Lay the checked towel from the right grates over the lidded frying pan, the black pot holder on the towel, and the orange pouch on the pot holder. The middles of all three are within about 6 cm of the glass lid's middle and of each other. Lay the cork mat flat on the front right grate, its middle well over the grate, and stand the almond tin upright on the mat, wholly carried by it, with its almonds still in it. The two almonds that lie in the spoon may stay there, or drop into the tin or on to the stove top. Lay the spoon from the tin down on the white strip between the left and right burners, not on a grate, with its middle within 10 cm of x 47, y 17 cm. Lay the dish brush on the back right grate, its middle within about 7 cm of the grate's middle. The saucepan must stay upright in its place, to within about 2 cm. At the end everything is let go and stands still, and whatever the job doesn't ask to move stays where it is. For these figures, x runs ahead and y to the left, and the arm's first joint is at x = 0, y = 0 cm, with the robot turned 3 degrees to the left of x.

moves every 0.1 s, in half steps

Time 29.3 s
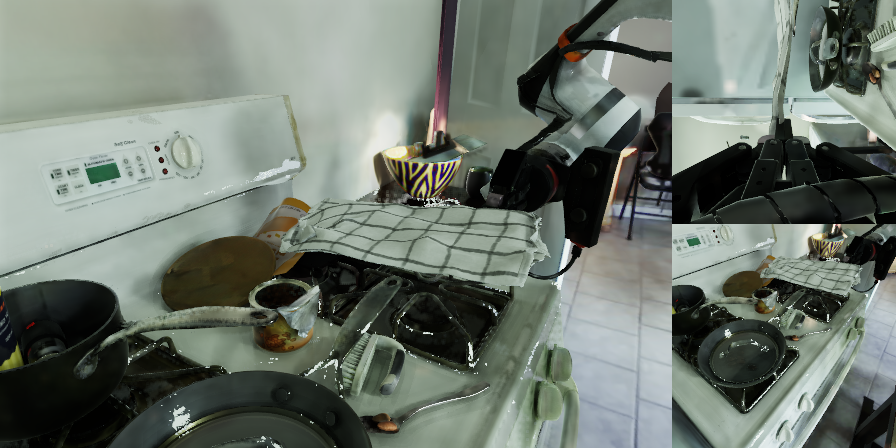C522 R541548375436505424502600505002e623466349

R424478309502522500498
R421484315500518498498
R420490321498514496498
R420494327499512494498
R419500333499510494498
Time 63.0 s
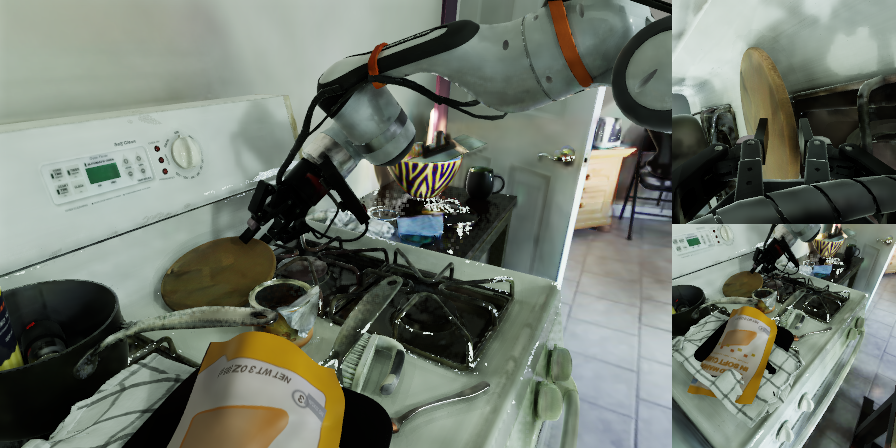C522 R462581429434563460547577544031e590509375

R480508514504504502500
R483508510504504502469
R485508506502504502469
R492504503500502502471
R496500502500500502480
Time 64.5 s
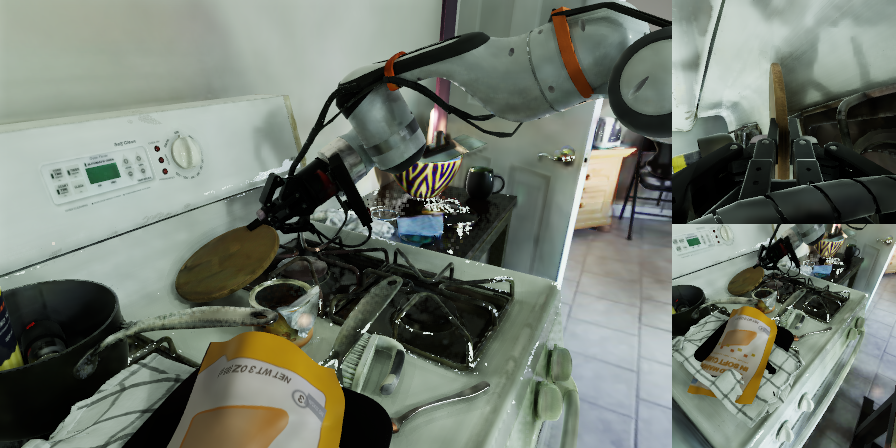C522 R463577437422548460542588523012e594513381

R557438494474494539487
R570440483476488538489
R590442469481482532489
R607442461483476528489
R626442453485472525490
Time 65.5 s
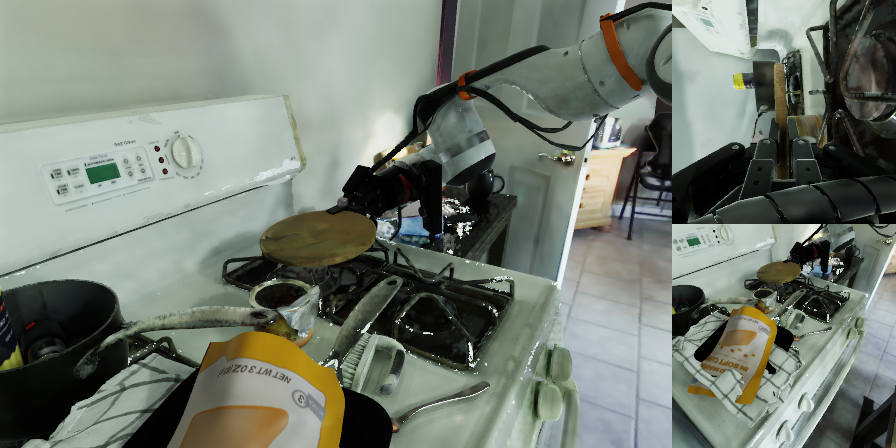C522 R498569435424515436513599508011e613509391

R547458457497488510490
R530460461499490506490
R522462466501492506490
R519462470502494504490
R519464472502494504490
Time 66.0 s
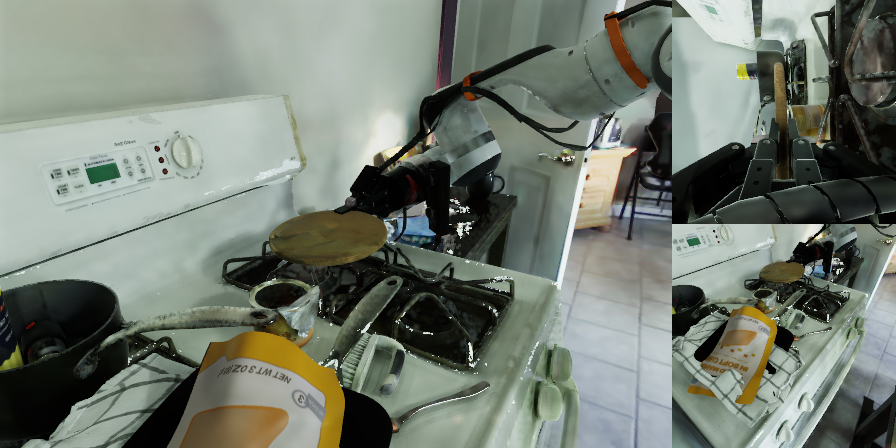C522 R500568433426513434511599508011e615507391

R519466472502494504490
R519470476
R514478483
R509490489
R503498494
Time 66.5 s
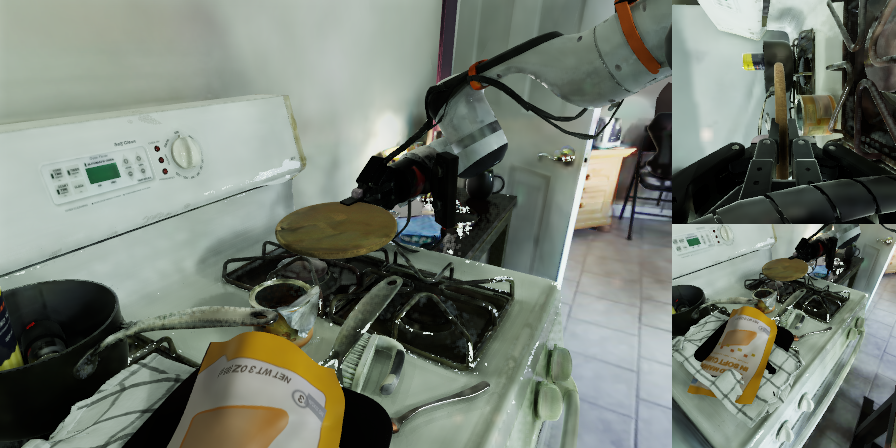C522 R503564430427513433510599509011e616503389

R498504498
R496504502
R496502504
R495500508
R493500507
R493500507
R493500507
R493500507
R493500507
R512502501498500502490
R530504497498496502490
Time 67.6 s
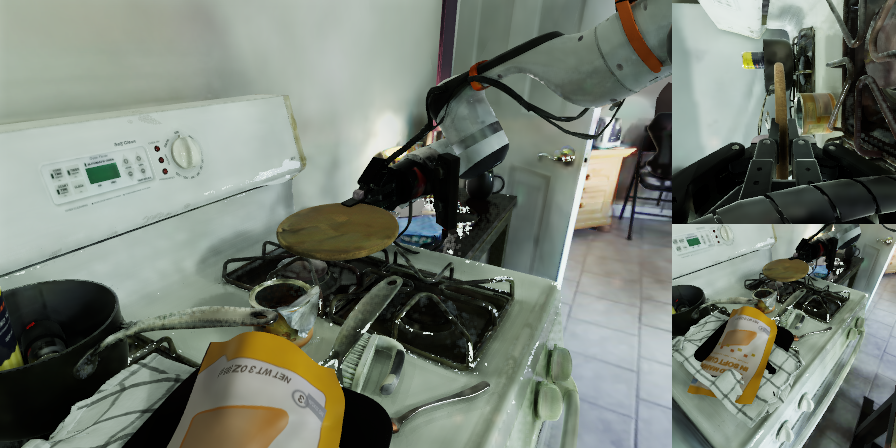C522 R503564429427513432510599509011e617503389

R570508487498492502490
R605512477498486500490
R626518469500484498490
R633520464502482496490
R619524458505484492490
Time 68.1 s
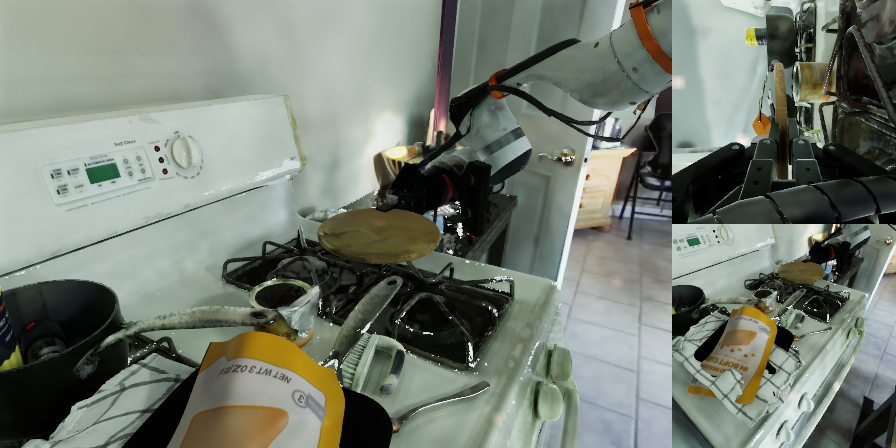C522 R519567428432509428506600507011e622502391

R603528455509486491490
R582542450513490487490
R568550449516492484490
R551550455518494482490
R540548466522496478490
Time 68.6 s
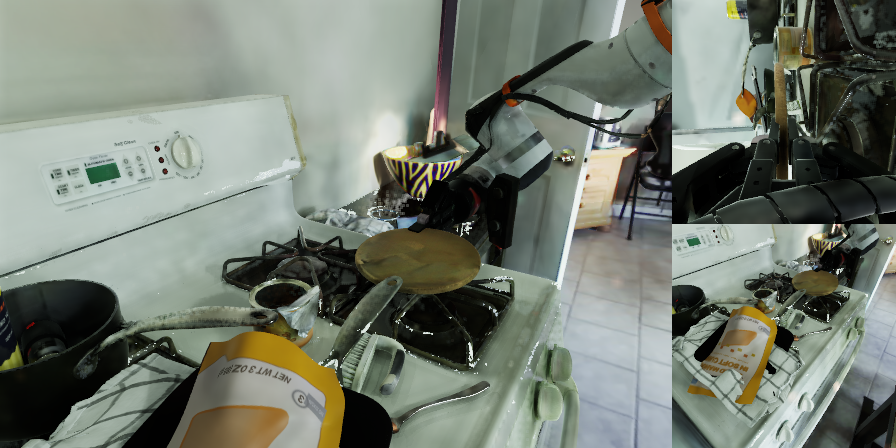C522 R531574423435515425509599511011e625498389

R527544475527498475514
R520538480531498471507
R518534482533498471518
R518532484533498469511
R520530484531498473515
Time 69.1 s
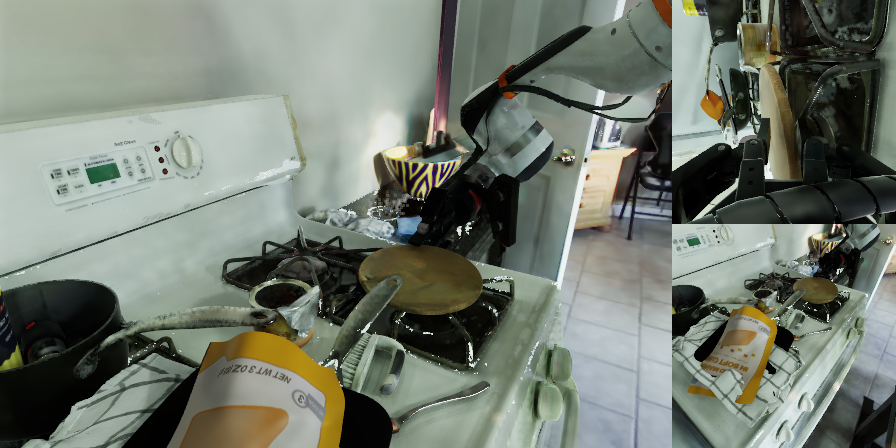C522 R531580422439535429522594527029e623492385

R522526486527498475507
R524520486518498480506
R525516489514500485500
R525512491509500487500
R523512492507500489500
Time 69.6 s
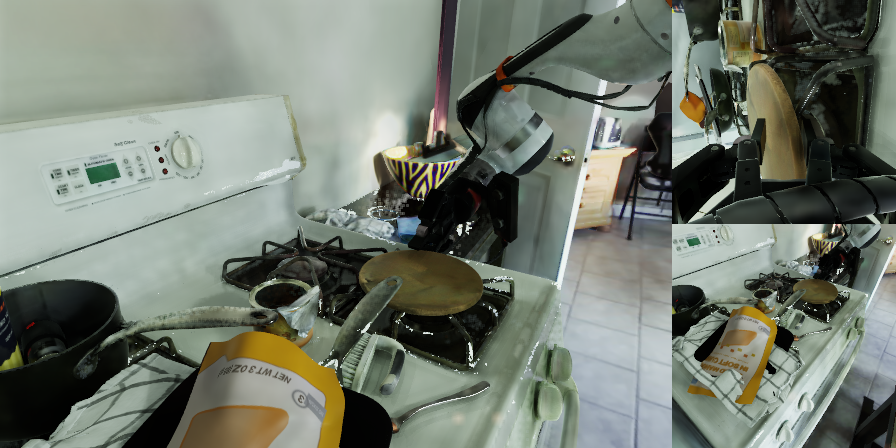C522 R531581421440540431525591531035e622489382

R521510492507500489500
R521510494507500489500
R517506494507500491500
R511502493505500494500
R505500494
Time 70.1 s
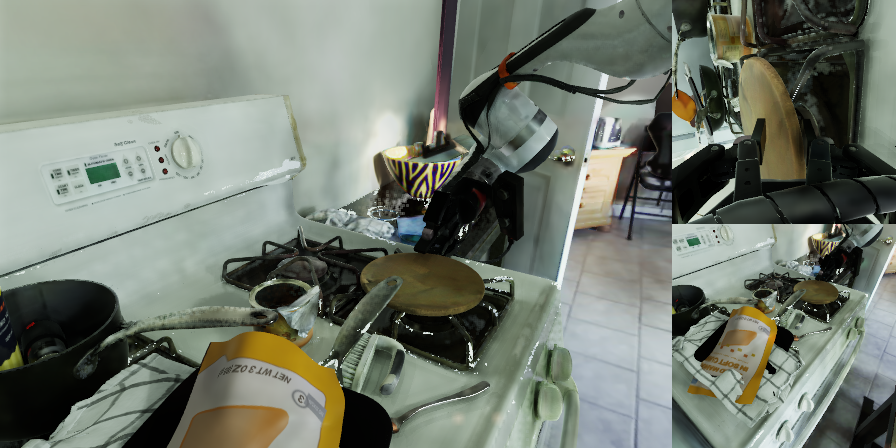C522 R534583421442545432529589534035e622487380

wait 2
R500504502
R498502504
R498502504
R498500504
R498500504
R498500504
R498500504
R510498519
R523494535
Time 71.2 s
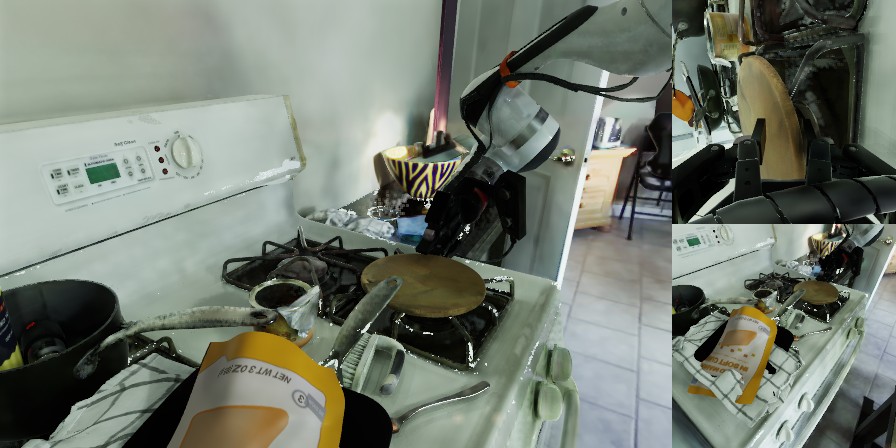C522 R535583421442546433530589535035e622486379

R535488550498500500500
R545480555496500498500
R536466542491504493500
R522454524487508487500
R506438503482516478500
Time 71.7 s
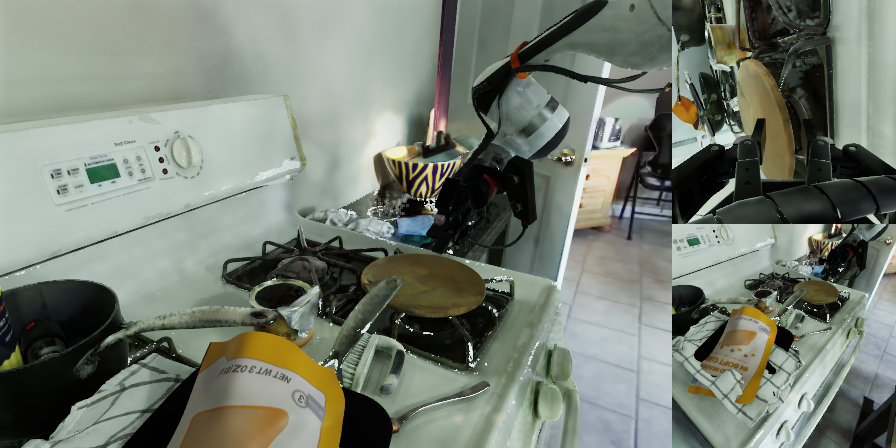C522 R540579429441548435536588531035e624486380

R497424488479522470500
R493420469477526465500
R493424453478528461500
R493446431478530461500
R493466417478534459500
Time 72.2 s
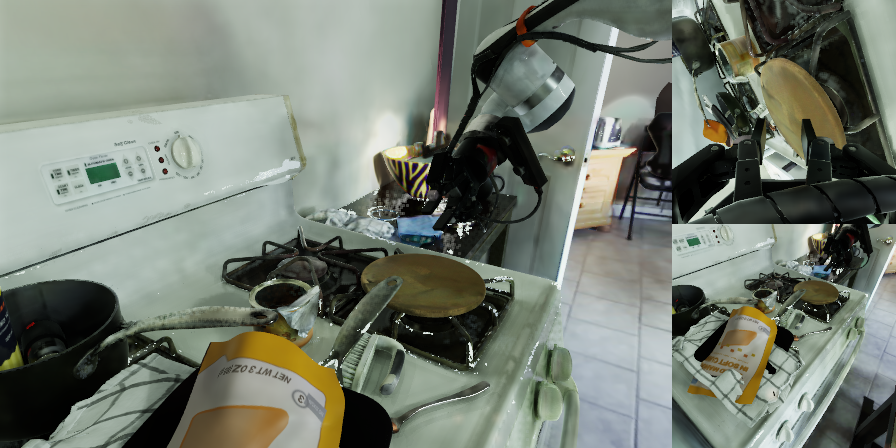C522 R538568425443553437560579513035e624479372

R489486398477540453500
R486494384475546449500
R484502366473550447500
R485506354472552445500
R485516340474552445495
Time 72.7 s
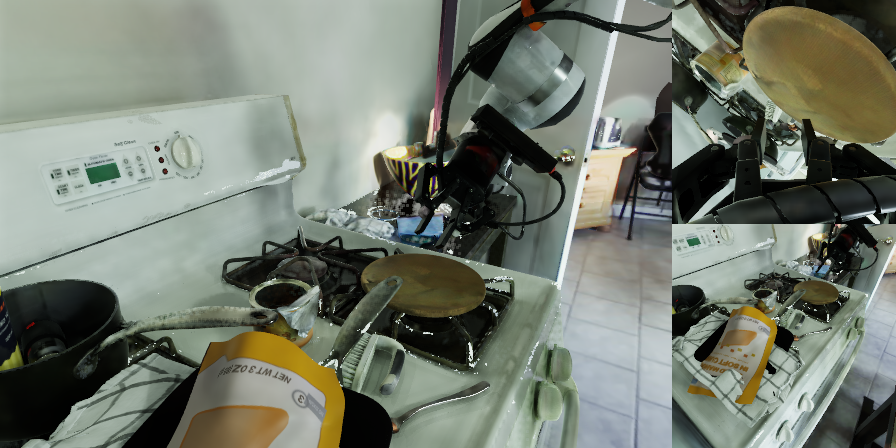C522 R533569405448562442583554483035e624468356

R484526329473552447495
R481532333479546456493
R480536343482540462500
R473540371489528475500
R467540394492520485500
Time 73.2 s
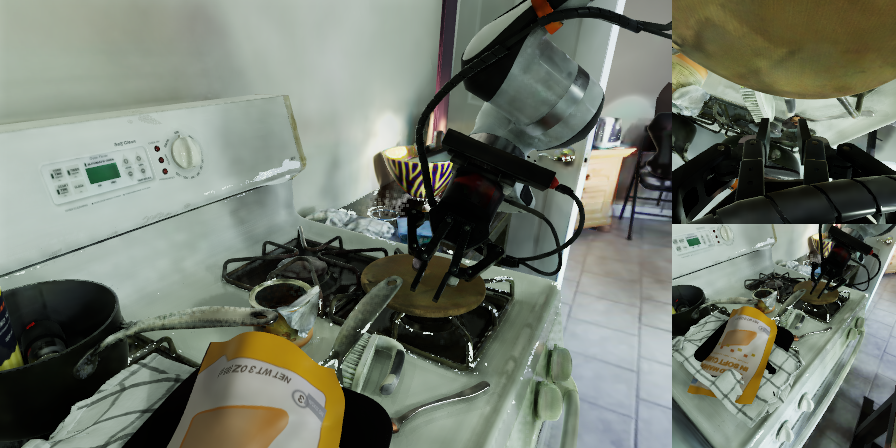C522 R526577375453569445587527459028e625463341

R470534424495512493500
R473526447496510498500
R485514470498508500500
R492506485498506500500
R495502493
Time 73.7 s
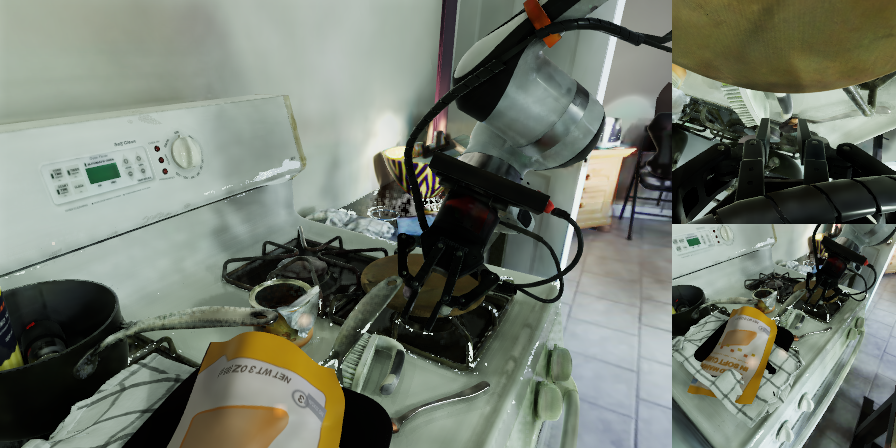C522 R523580369453570446587525457028e624462339

R495500493
R495500493
R495500493
R497500494
R498502496
hold
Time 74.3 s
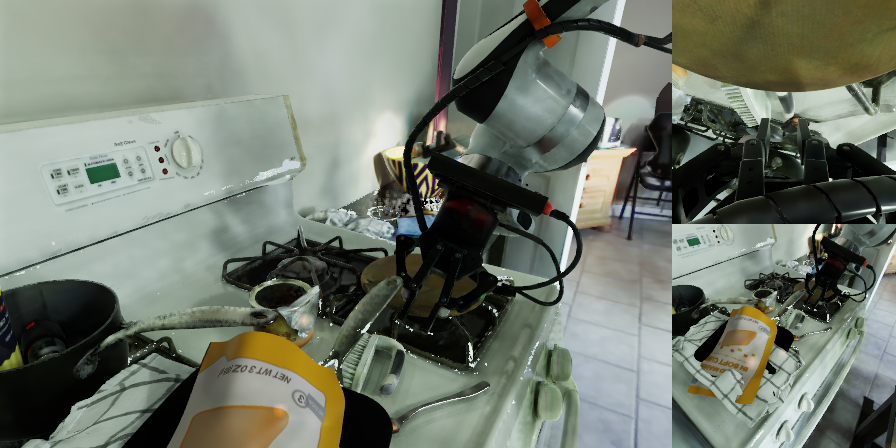C522 R523580369452569446586525455028e624462339

hold
hold
hold
hold
hold
hold
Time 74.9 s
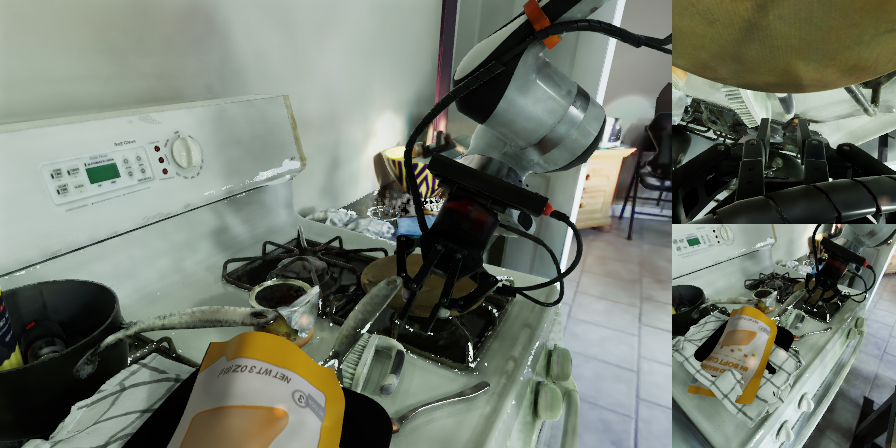C522 R523580369452569446586525455028e624462339

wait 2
R493508491
R488518483
R480530476
R475538471
R473542473
R472544475
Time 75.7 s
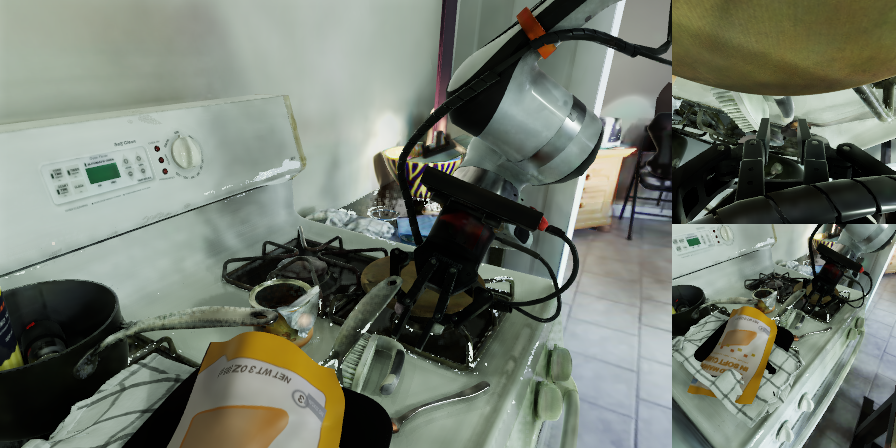C522 R520584364452569447585524454028e622463340

R476540481
R477534486
R483524492
R486518497
R488512501
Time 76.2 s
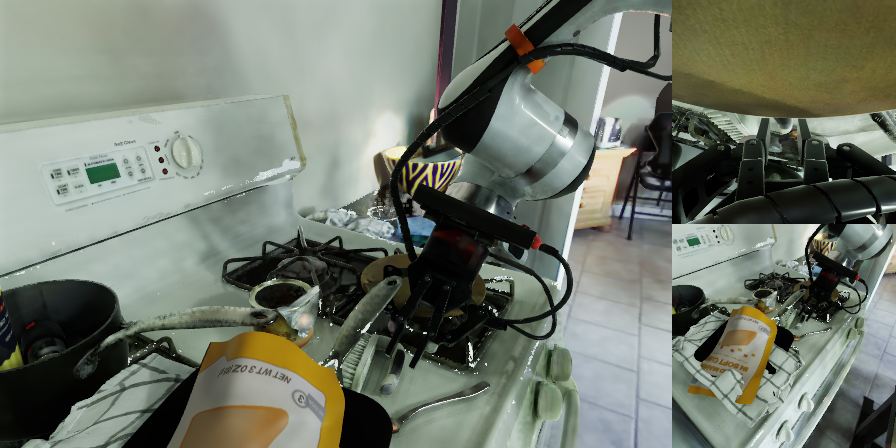C522 R518588362452570446586524454028e620464341

R488510501
R488510501502498504472
R488510501502498504472
R490510501502498502474
R492506501500498502483
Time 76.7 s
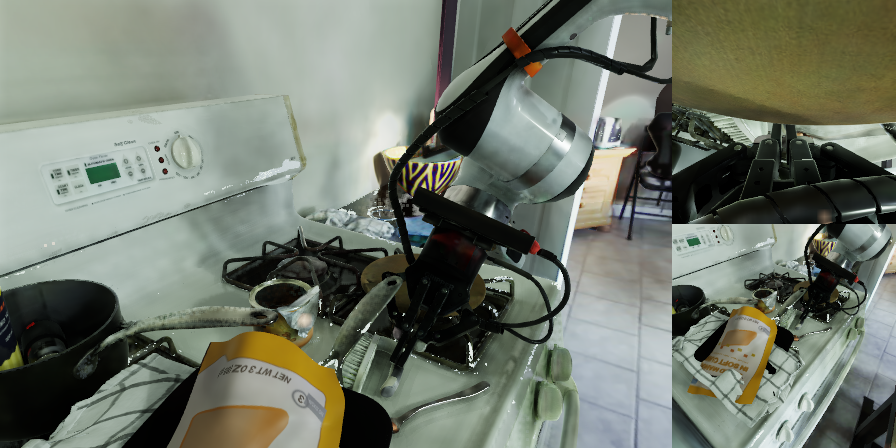C522 R517588362451569447585525455004e619464342

R496504504500498500492
R500506502
R506488503
R512472501
R517454506
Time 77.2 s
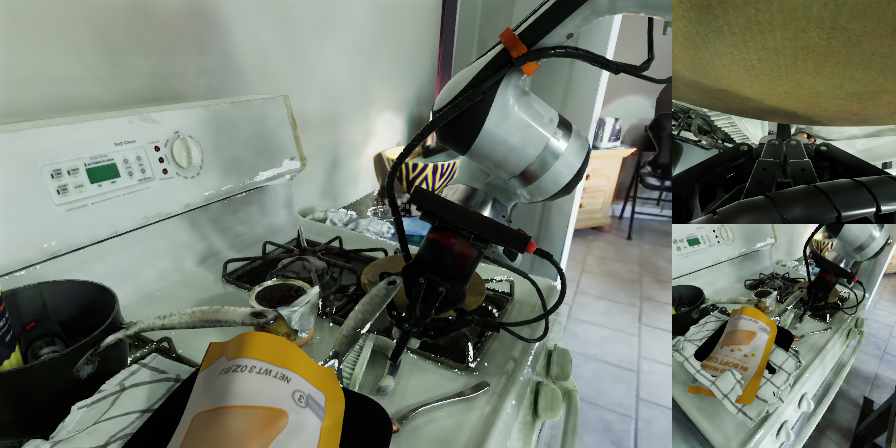C522 R516588363451569447585526455000e619464342

R521438510
R525426527
R528420541
R532422560
R535428572496502496500
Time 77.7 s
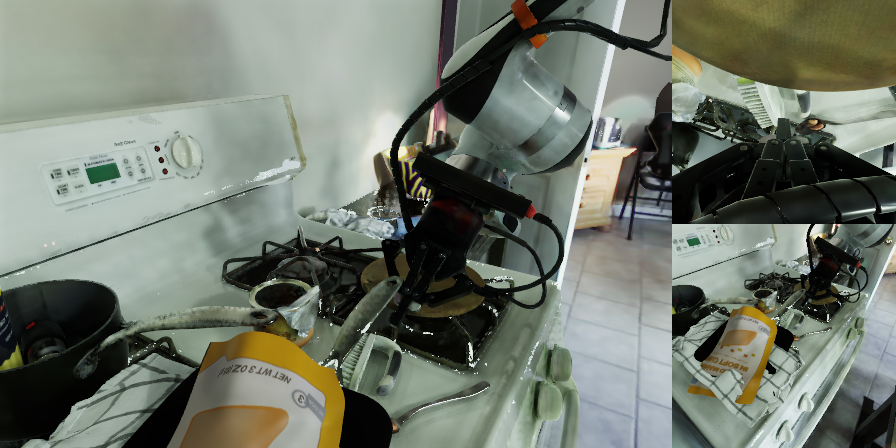C522 R517579371450569448585528455000e622463341

R541442587496506496500
R547456593496510496500
R544458601495514493500
R537458606495514493500
R522454599495514493500
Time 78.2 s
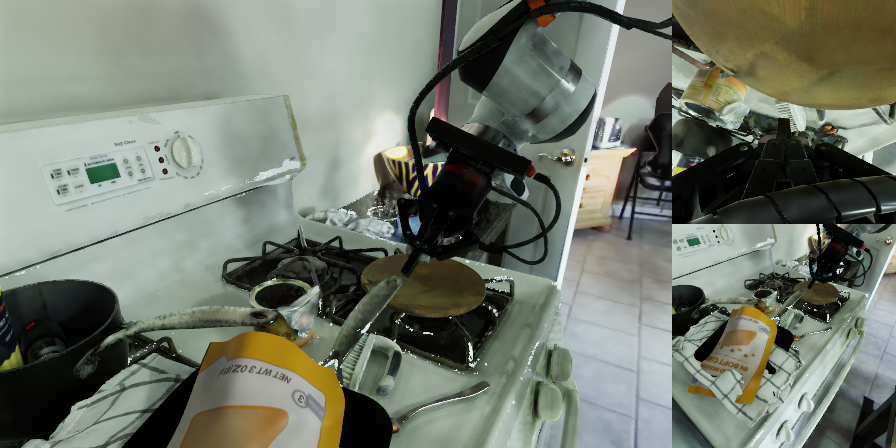C522 R523572391445569454580529448000e624463344

R509452589493512493500
R503460567493508493500
R503466547493506493500
R506476523492502495500
R509482507492500495500
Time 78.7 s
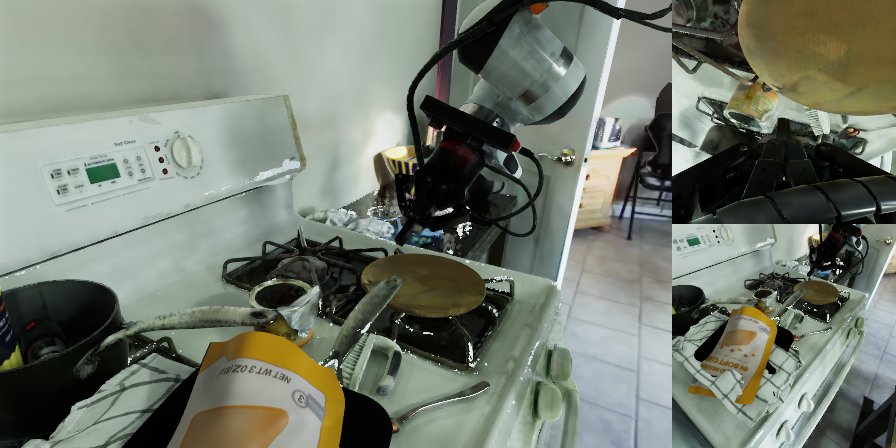C522 R522568403442569457576529442000e624465347

R512486497495498493500
R515486495495498493500
R515484494495498493500
R515484494495498493500
R513486495494498495500
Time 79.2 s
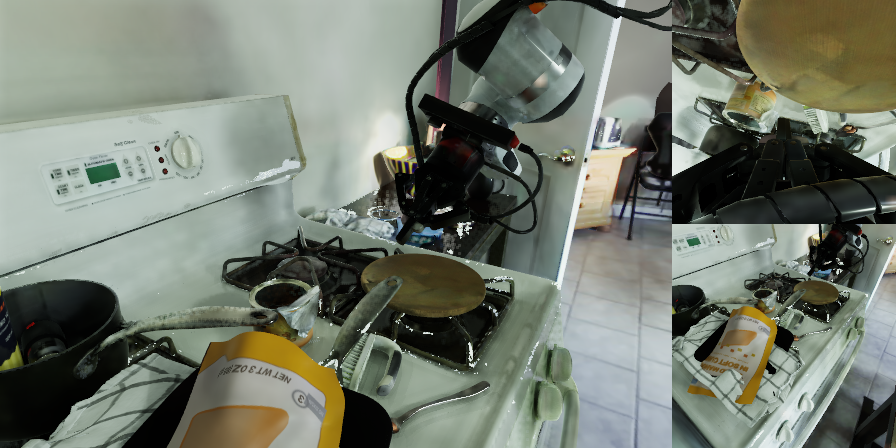C522 R522567403443569455577526442000e623465348

R508488497
R506492497
R502496496
R501498494
R499498494
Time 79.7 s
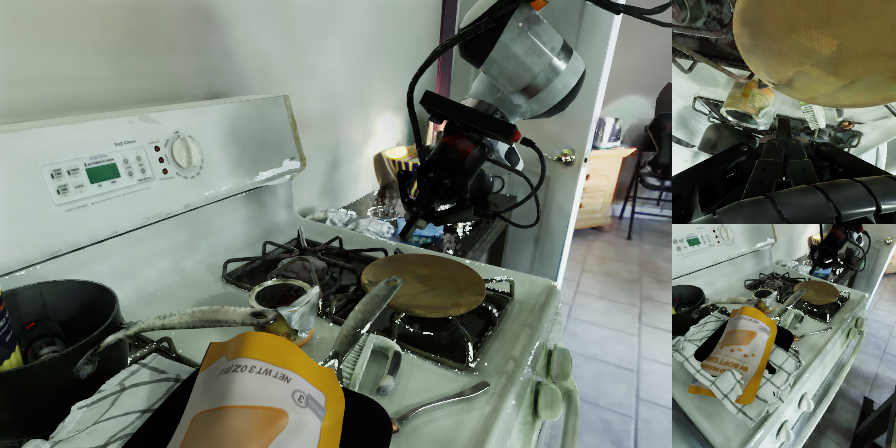C522 R523566403444569454578525442000e624465348

R500498496
hold
hold
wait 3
R502502498
R502502498
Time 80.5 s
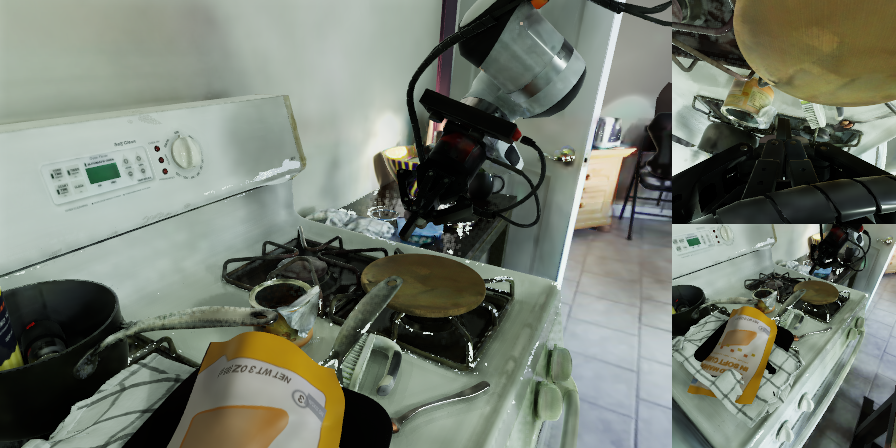C522 R523566403444569454578525442000e624465348

R502510478500496498514
R504518458501494494500
R507532418499486488513
R510544388500480484500
R506552370500480482508
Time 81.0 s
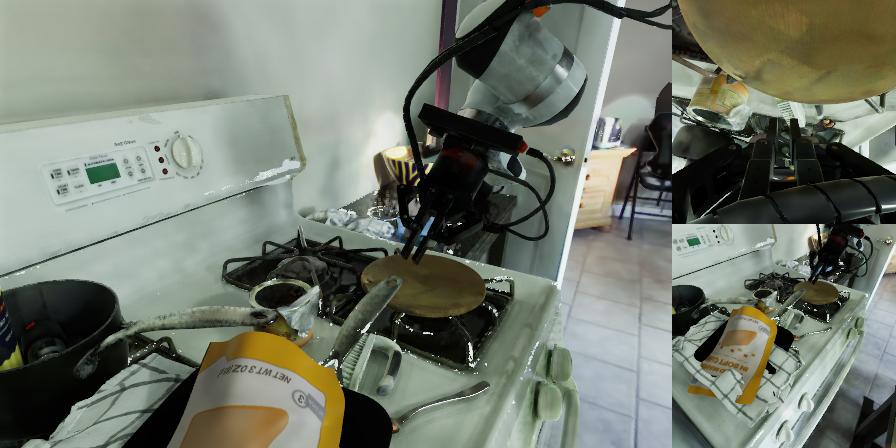C522 R525571391452571449583519448014e624464346

R500556365500480482508
R488558382503486488509
R474560401505492492500
R471550431504498496500
R471538453
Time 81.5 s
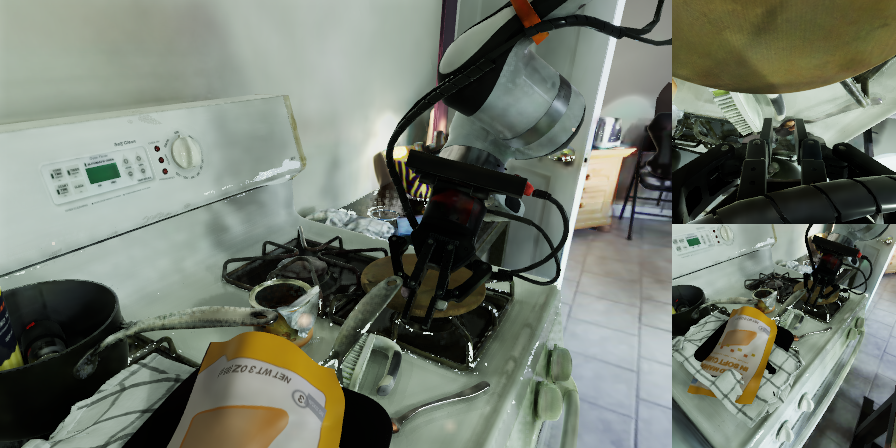C522 R523581369464574444590512457023e622463341

R474522479502506502500
R478512496502506504500
R479506504502506504500
R479504506502506504500
R479504506502506504500
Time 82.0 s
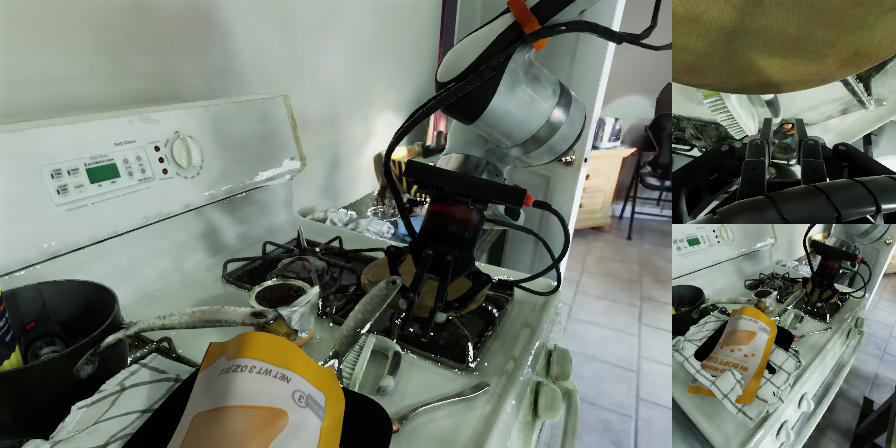C522 R523582367464575445590512457023e621463341

R479504504502506504500
R484504502
R488506501
R494506501
R498506504
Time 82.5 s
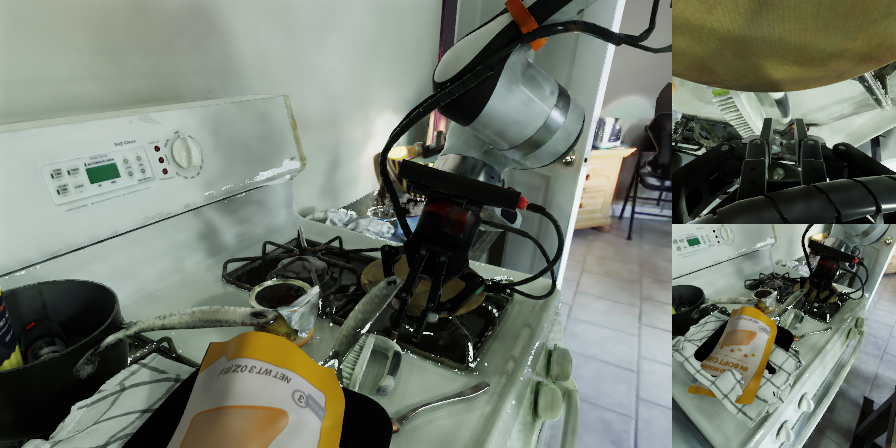C522 R520582367461575446588513455023e621464341

R500504504
R500502504
hold
hold
hold
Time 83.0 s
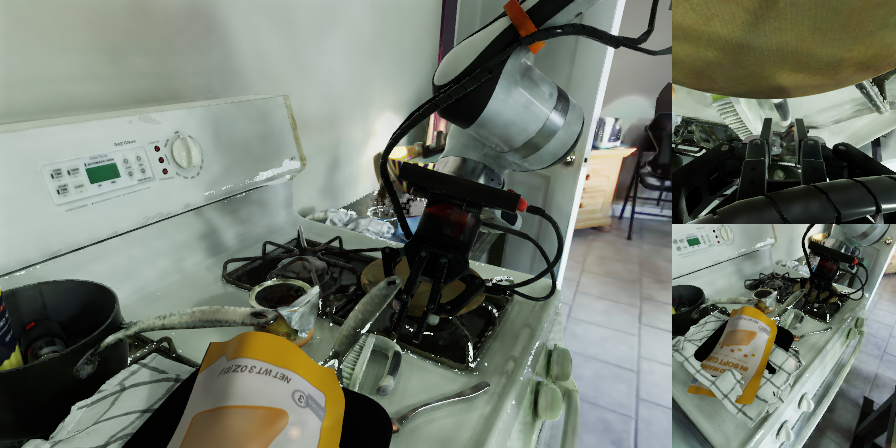C522 R521583367461575446588513455023e621464341

hold
hold
hold
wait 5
R497510492
R492520485
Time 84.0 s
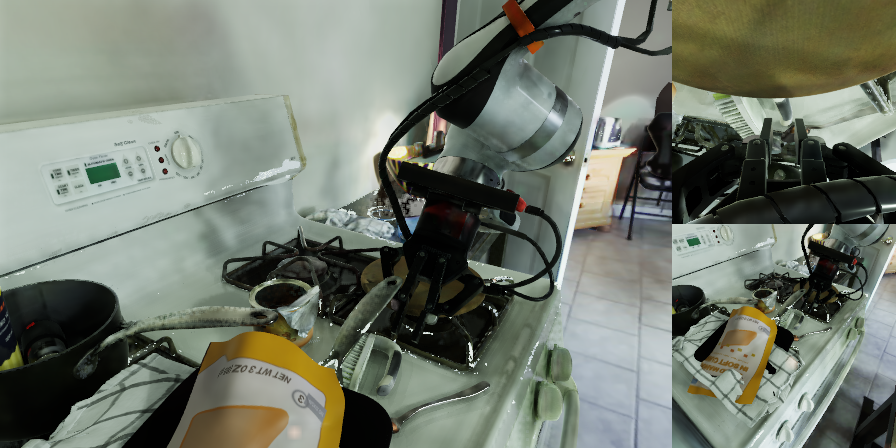C522 R520583367461575446588513455023e620464341

R486530476
R483538474
R485538474
R486534476
R490526481
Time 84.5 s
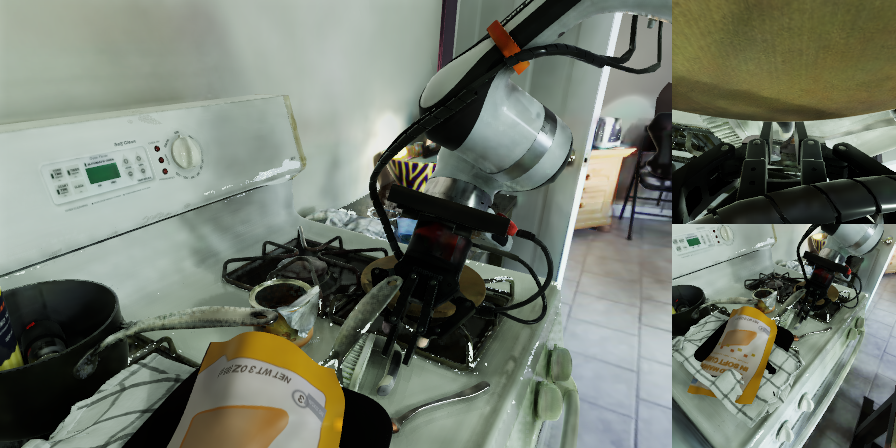C522 R517589363461574445589513455023e617465343

R492520485
R495512489
R499508492
R500506496
R500504496
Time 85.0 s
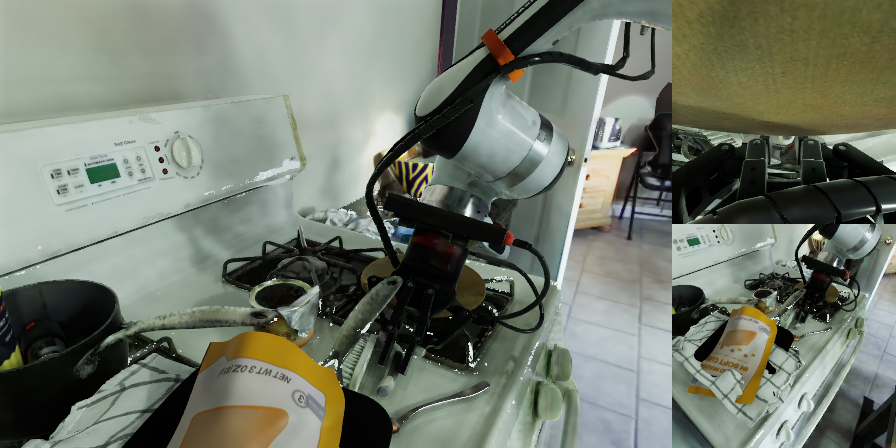C522 R516591362462574445589513455023e616466344

R500504496502502500477
R500504496502502500477
R502504496502500500479
R504502496500500500484
R506502499500500500484
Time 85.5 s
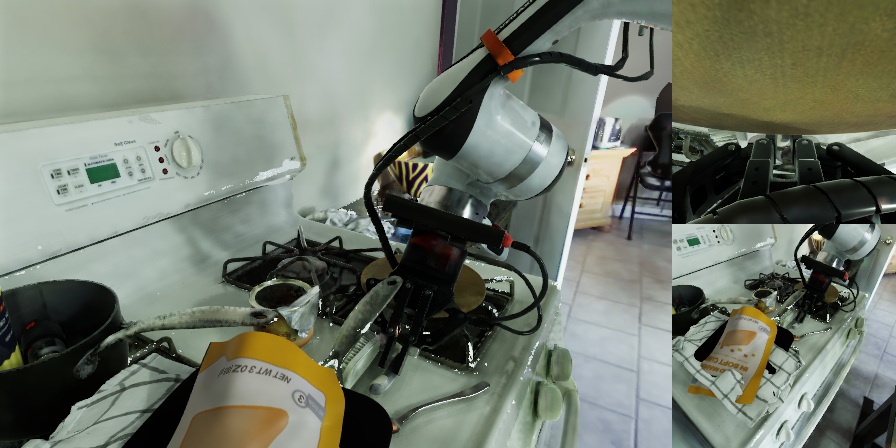C522 R515591362461574446588514455015e616466344

R506502499500500500485
R506502499
R506502499
R506502499
R506502499
R506502499
R506502499
R506502499
R506502499
R506502499
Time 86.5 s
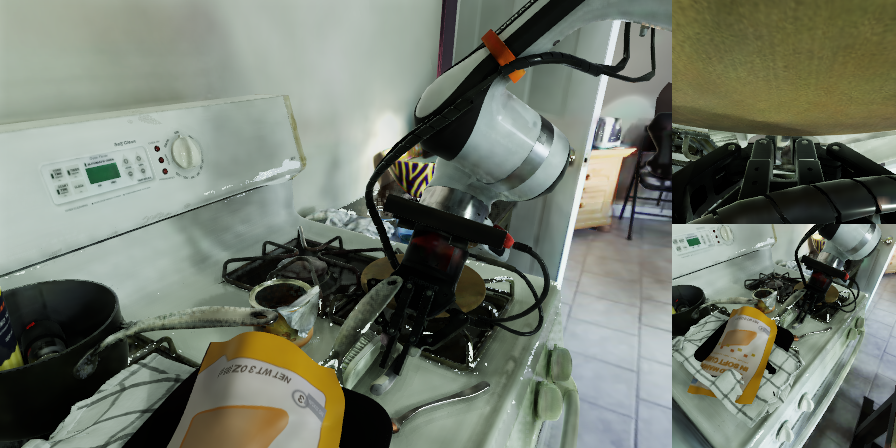C522 R516591362461574446588514455015e616466344

R504502500
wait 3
R504494498494500501490
R506486497488500503490
R509474495481500506490
R509464491477500510490
